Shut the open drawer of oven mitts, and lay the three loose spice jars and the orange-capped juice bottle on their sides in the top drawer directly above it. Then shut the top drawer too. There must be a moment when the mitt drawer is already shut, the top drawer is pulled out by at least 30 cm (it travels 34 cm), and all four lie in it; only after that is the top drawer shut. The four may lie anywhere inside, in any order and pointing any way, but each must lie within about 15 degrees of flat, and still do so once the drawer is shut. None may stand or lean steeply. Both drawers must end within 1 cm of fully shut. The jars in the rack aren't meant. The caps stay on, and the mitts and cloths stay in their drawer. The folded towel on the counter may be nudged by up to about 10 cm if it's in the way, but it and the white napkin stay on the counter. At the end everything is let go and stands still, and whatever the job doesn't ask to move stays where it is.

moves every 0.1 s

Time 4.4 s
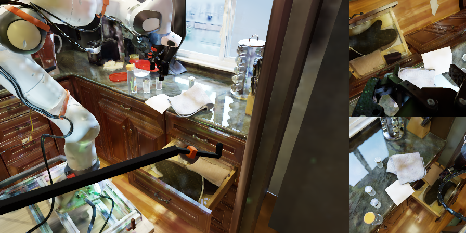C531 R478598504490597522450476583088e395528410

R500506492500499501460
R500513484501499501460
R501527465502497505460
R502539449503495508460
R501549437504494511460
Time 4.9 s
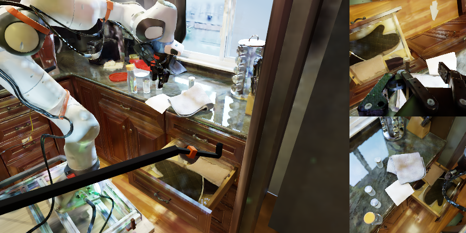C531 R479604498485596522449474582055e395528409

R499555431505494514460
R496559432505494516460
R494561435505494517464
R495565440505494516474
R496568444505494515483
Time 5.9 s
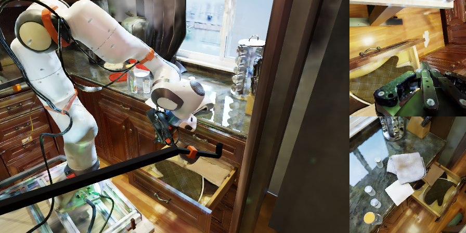C531 R480656453455585528449450570000e416526417

R504585466507496492500
R503587469507496488500
R503589471506495486500
R503592473504495484500
R503594474503495482500
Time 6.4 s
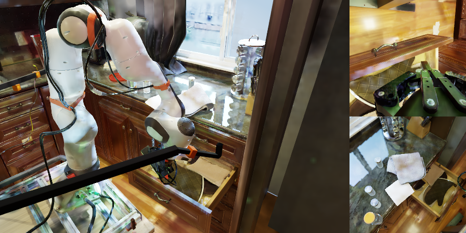C531 R481687445469588536438452563000e437531431

R502593478502494483500
R501591480501493484500
R503580484500494488500
R507570488500495490500
R510554493501496493500
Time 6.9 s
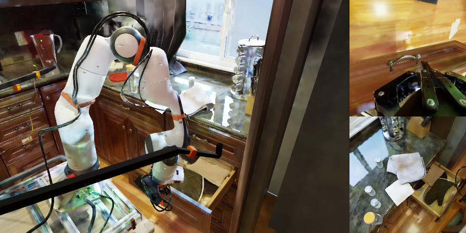C531 R479715440482591537428462558000e461547446

R512540496501497495500
R517524505501499496500
R521513514501500497500
R525505522501500497500
R526501525501501497500
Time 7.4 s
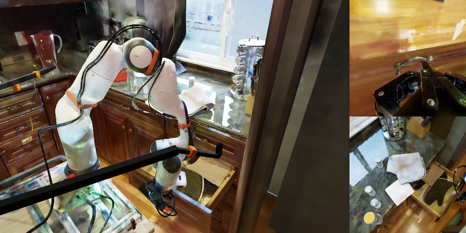C531 R483723443483591538425463555000e468556449

R531500533503503496500
R535500539504504494500
R544499551507505492500
R551499560509506491500
R555499564510506490500
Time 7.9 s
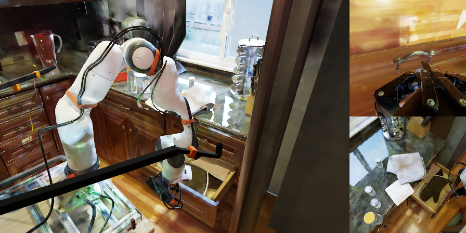C531 R493724456490590543425465556000e468557451

R556499565511506489500
R556498565511505488500
R556498564512505488500
R556497563512505489500
R556497563512505489500
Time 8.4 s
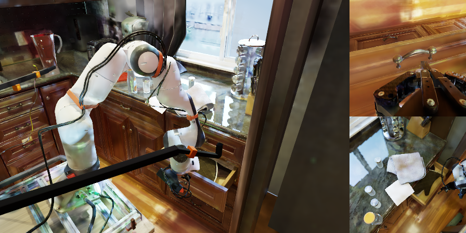C531 R508724477503585553425467557000e470560455

R556497563512505489500
R557497564512505488500
R555497562512505488500
R554497560512504489500
R547497551510504490500
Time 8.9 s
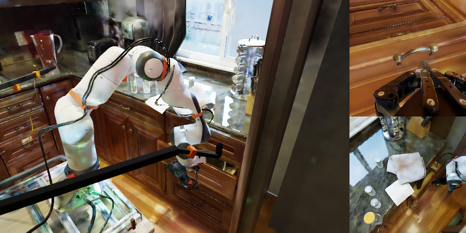C531 R523724497515577562425468558000e471566459

R541497544509503492500
R533497533507502494500
R526497525505501495500
R522497520503501496500
R519497517503501497500
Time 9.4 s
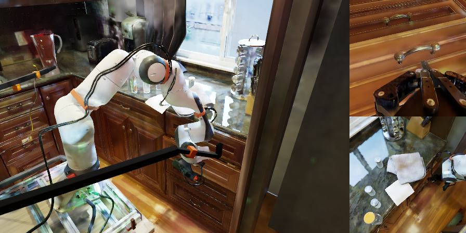C531 R531724506519573565424469557000e473570462

R518497517502501498500
R518497517502502498500
R519497518
R519497518
R519497518
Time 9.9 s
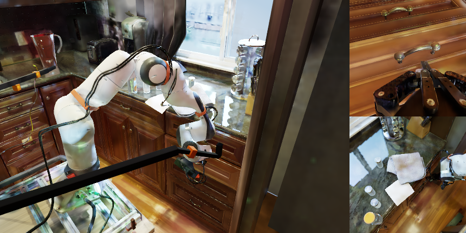C531 R533724509519572566423469556000e473572463

R518497517
R516497514
R513497510
R511497507
R510497506
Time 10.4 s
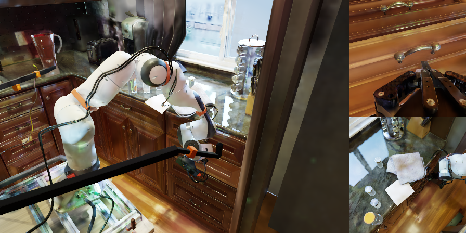C531 R536724512520572566423469556000e473573464

R509497505
R509497506
R509497506
R509497506
R504494499502504502524
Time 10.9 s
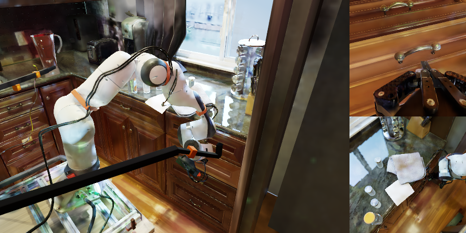C531 R536724512520572566424469557000e473573464

R500491493504506505524
R491484481507512512520
R481478470511516517511
R475468466514519521500
R472460466516521524500
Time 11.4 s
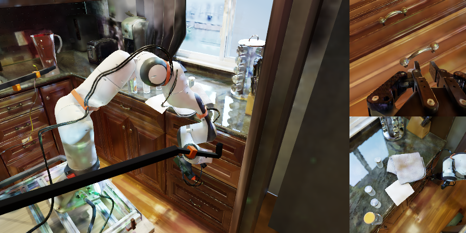C531 R534722505520570568441453566024e474570459

R477452477517522525500
R481447488517522526500
R485444497517521526500
R487444502517521526500
R489445503517521526500
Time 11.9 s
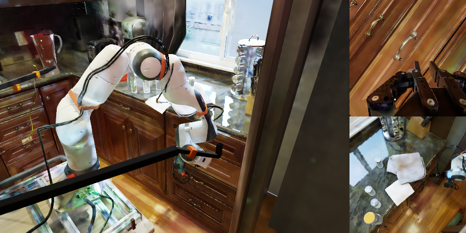C531 R533709501521564574477430567024e472561451

R489447503516521526500
R490449502516520526500
R490451501515519525500
R490456500514517522500
R489461499512514519500
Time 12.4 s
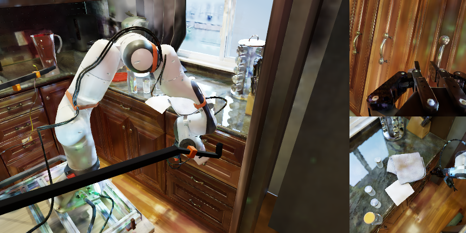C531 R534694503524557578520418554024e467552446

R488469498510510514500
R489474498508508511500
R489481498506504507500
R489485498504502504500
R490488498503501503500
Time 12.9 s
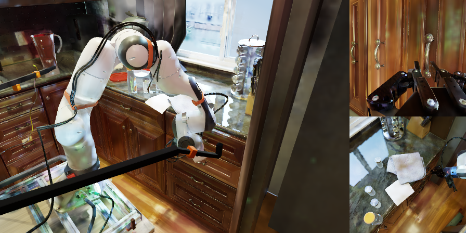C531 R533689503525555579532418547024e464549444

R490489498503500502500
R491490498503500502500
R491490498503500501500
R492491498
R494492498
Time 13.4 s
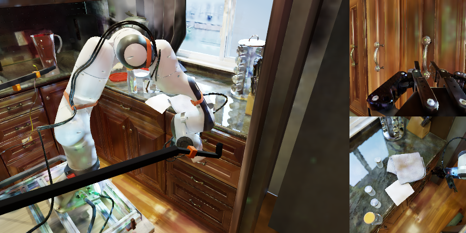C531 R532687503525554580534417545024e463548443

R496495499
R498498500
hold
R501502501
R501503501
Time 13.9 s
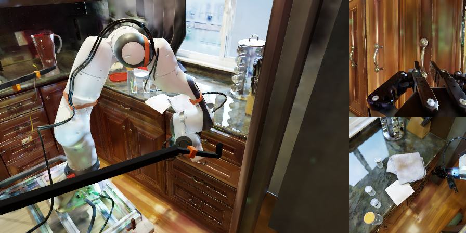C531 R531686503524553581534417545024e462546442

R502503500
R502503500
R502503500
R502503500
R502502500
R502502500
R502502500
R502502500
R502502500
R502502500
R502502500
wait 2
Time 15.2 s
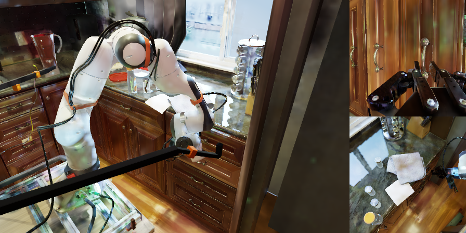C531 R531686503524554581534417545024e463547443

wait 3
R501502505
R502506511
R504510518
R504513524
R505514524
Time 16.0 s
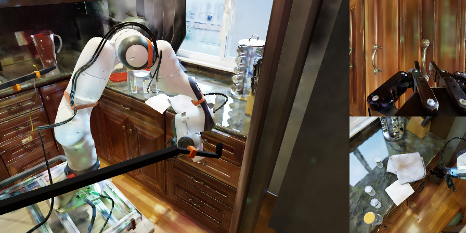C531 R532688506523553582533417545024e464549444

R505513522
R506512518
R506511515
R506510513
R506510512498502500500
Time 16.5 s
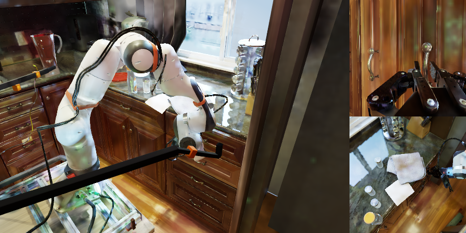C531 R533691511522552582533416544024e467552446

R504508509498502500500
R503506507497502500500
R502505505497503500476
R501504504497503500476
R501503504498503500480
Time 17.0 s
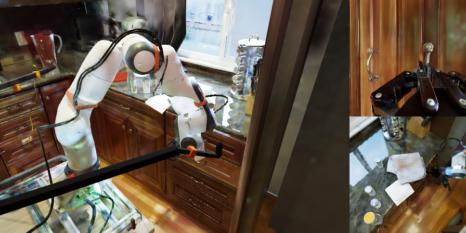C531 R534692513522552582533417544011e467554447

R501503503498503500490
R501503503498502499490
R501503503498502499490
R501503503498502499490
R501503503498502499490
R501503503498502499490
R501503503498502499490
R494503495497502500490
R488503487496502501490
R476503471495501502490
R464503455494500504490
R452503441493500505490
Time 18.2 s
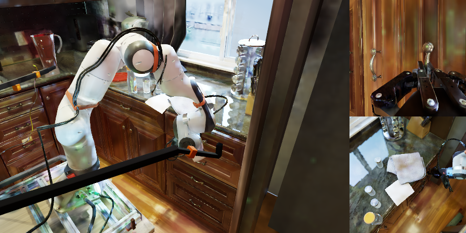C531 R531692509522553582535418545011e466552446

R444503431492499506490
R441502426492498506490
R440502425492497506490
R440502426492497506490
R442502428492498506490
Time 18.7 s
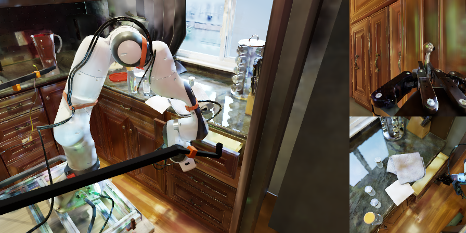C531 R516692489516559579540423550011e461545439

R443501429492498505490
R444501431492498505490
R444501431492497505490
R444501432493497505490
R445500433493497505490
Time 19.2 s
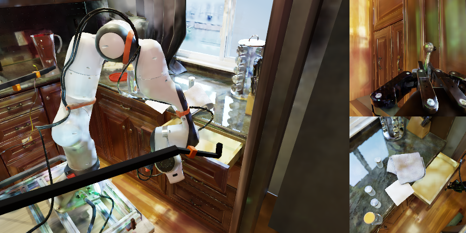C531 R502693469511564576543428555011e456540433

R446500434493498505490
R450500440493498504490
R454500445494498504490
R463499457495498503490
R470499466495498502490
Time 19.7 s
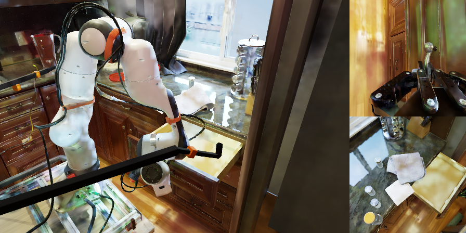C531 R486693449505569573547434559011e451536426

R479499479496498501490
R486499487497498500490
R490499492497499499490
R491499493497499499490
R491499493497499499490
R491499493497499499490
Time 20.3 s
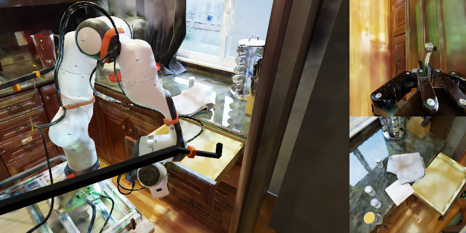C531 R484693446504569572547435560011e450536424

R491499494497499499490
R492499495
R493499497
R495499499
R496499501
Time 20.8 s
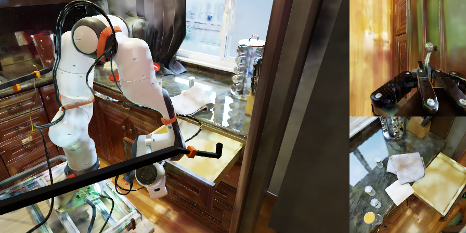C531 R483693444505571570547437561011e448535424

R497499502
R498499503
R498499503
R498499503
R498499503501498500514
R498498503501498500509
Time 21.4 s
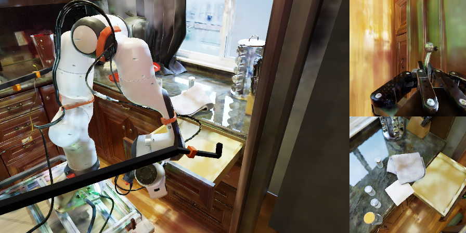C531 R482693444504572570546437562016e448535424

R498498503501498500509
R502497503
R503493497
R504488490
R500481488501501501500
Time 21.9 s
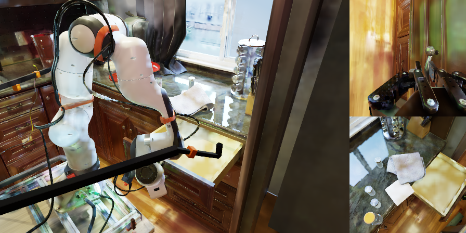C531 R481692444502572570544437564020e447534424

R497474487501500503500
R482464500501495509500
R468454514501490514500
R455444528500485519500
R446438535499482521500
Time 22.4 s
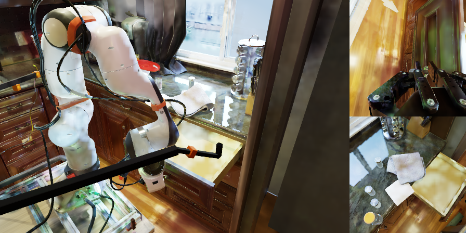C531 R470683442484572568542443571020e434529421

R450434546497479520500
R456433554496477519500
R482439565494477512500
R505446572493478506500
R529456576494481499500
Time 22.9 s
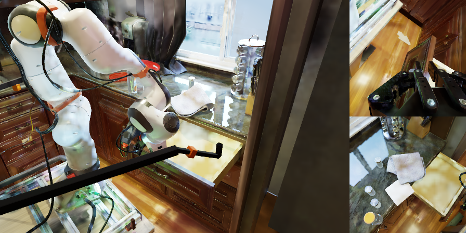C531 R455663460452569554527453584020e409525421

R545462578495484495500
R553467582497488493500
R555471586498490491500
R555476589498491489500
R555480592497492487500
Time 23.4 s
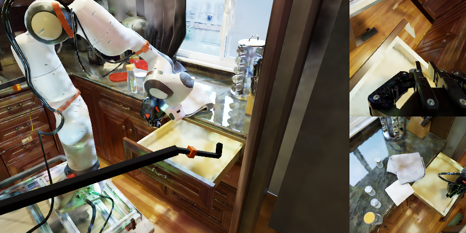C531 R472649488455581538499458591020e411525426

R552482596497494485540
R550483597498494484540
R546485597497495482540
R544486596497496480537
R542487598497497478528
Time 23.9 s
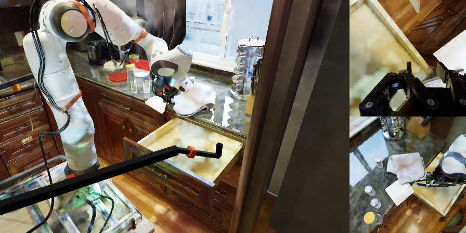C531 R487642515475591532482463591051e417526433

R539488600498498477519
R536489602499499475509
R534491603499500474500
R532493604500501473500
R531494605501502472500
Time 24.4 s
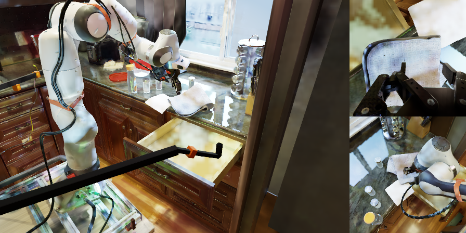C531 R502634550516594529464478591069e425529444

R530496606501502472500
R531497605502502472500
R533498602502503473500
R534499598502503474500
R531501588501503477500
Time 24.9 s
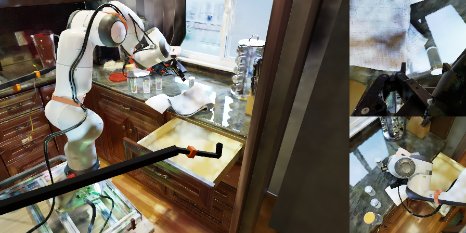C531 R511628582550581531457492590069e433537460

R528503578500504479500
R523505562500504484500
R518505549500504488500
R512507534500504493500
R509508522500505496500
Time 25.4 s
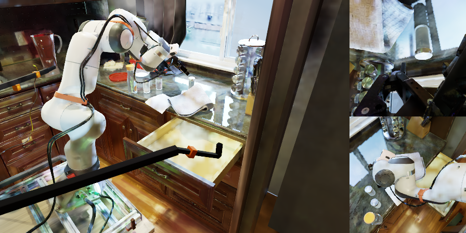C531 R517626598564570532456500590069e435546473

R505509515500504498500
R502510511500504499500
R500510510499504500500
R499511510499504500500
R498510510500503501500
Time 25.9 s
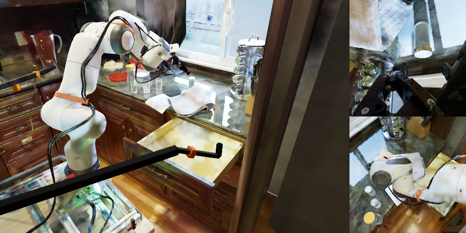C531 R518626600566569530458501591069e435548476

R499508508
R500505504
R502501500
R501499498
R499498497
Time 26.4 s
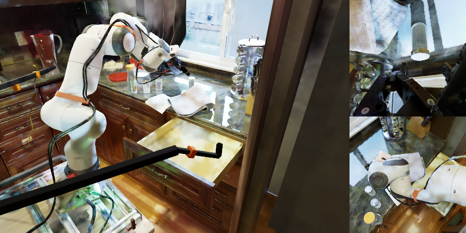C531 R518628602566569530459500591069e435550478

R498499498
R497500497
R497500497
R497499497
R497499497
R498499497
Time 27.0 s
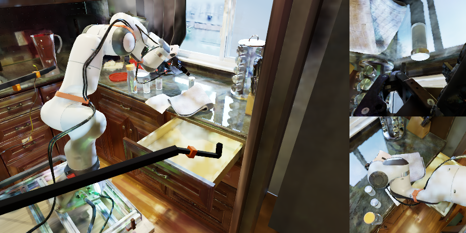C531 R518628602566569530460499591069e435550478

R498499497
R498500497
R498500498
R498500498
hold
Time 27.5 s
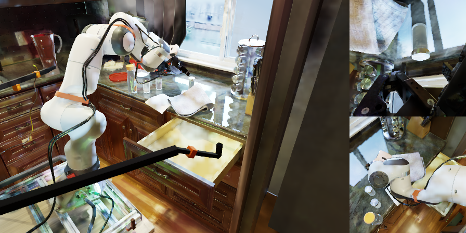C531 R518628601566569529459500591069e435550477

hold
hold
hold
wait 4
R504507503500500500508
R508514505500500500508
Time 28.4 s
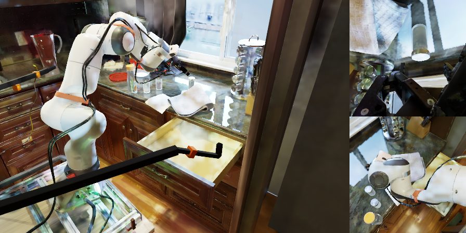C531 R518628601565570529459500591075e435550478

R514525508500500500505
R520534512
R524537515
R526535519
R526532521502499498500
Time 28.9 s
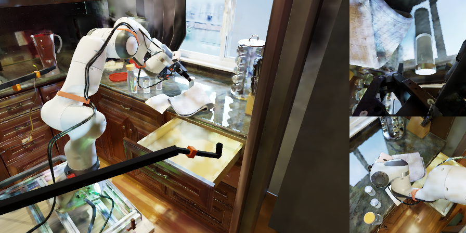C531 R521639601565571527460502591077e438554481

R525530521503499498500
R522525520503499498500
R520521519503499498500
R516513517503500498500
R513507515503500498500
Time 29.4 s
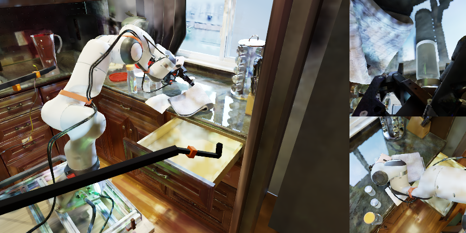C531 R526646604565571527460502591077e441561485

R510503513503499498500
R508502511503499498500
R508502510503499499460
R507503508502500499460
R505503506502500499460
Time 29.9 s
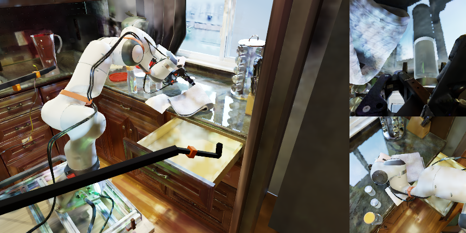C531 R528647606565570529459501591059e442563486

R502502504501500499460
R501500502501500500460
R500499500500500500460
R499499499500500500460
R499499499500500500460
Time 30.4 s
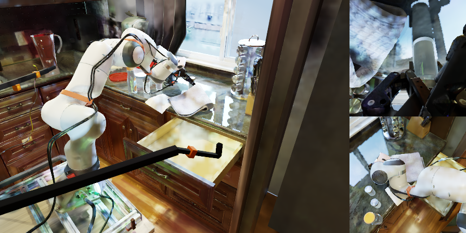C531 R529648607565570530459500591043e442565487

R499499499500500500460
R499499499
R499499499
R499499499
R499499499
R499499499
R499499499
R499499499
R499499499
R499499499
R499499499
R499499499
R499499498
R499499498
R499499498
R499499498
R499499498
R499499499
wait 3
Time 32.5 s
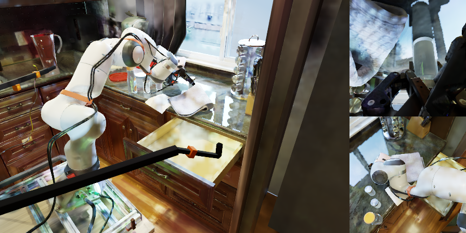C531 R528647607565570530459500591043e442564487

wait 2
R499489500
R500478500
R500455499499500501490
R500437497498501503490
R492433476494501512490
R484435457490502520490
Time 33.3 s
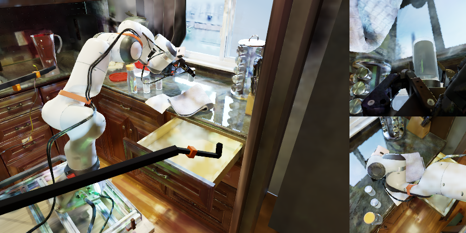C531 R527630606563572529460498592043e441557481

R473457435488501526490
R465478419487500529490
R459500409487499530490
R456513405487499530490
R454520404488499529490
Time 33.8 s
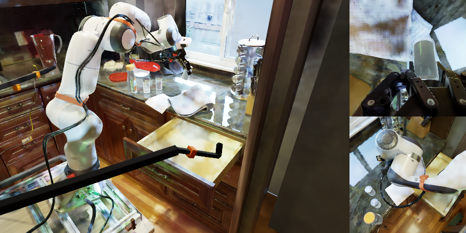C531 R518622578536592516463499593043e438541464

R454522406489499528490
R454523408491499527490
R454523410492500527490
R455523412492500526490
R455523414493500526490
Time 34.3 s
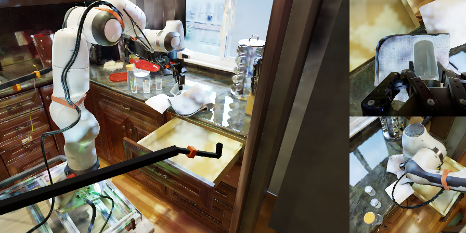C531 R504632544506600501465501594043e432532451

R457525418493500526490
R458526420494500527490
R460530423494500527490
R462533427495501527490
R464539432495501527490
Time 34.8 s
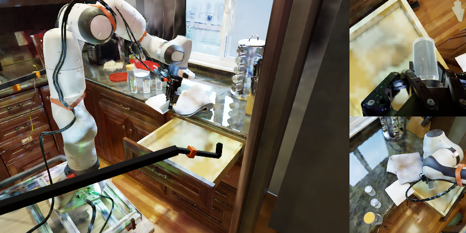C531 R491643515478597489466503594043e429530444

R466544437495501527490
R470553445496502527490
R474561453496502527490
R481569467497502526490
R487573479497502524490
